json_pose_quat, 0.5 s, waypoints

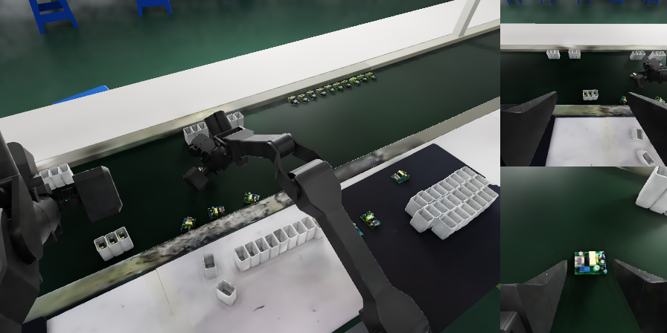R 624 -102 1, 55 34 -76, 51 -86 -1, 57. L 356 199 332, 77 0 -64, 0 -100 -1, 86. Camera -14 82 689, 61 -33 -72, -48 -88 0
{"right": {"position": [0.624, -0.102, 0.001], "rotation": [0.096, -0.905, -0.248, -0.332], "gripper": 0.057}, "left": {"position": [0.356, 0.199, 0.332], "rotation": [0.003, -0.906, 0.002, -0.423], "gripper": 0.086}}

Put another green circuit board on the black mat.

{"right": {"position": [0.628, -0.102, -0.003], "gripper": 0.034}, "left": {"position": [0.356, 0.200, 0.332]}}
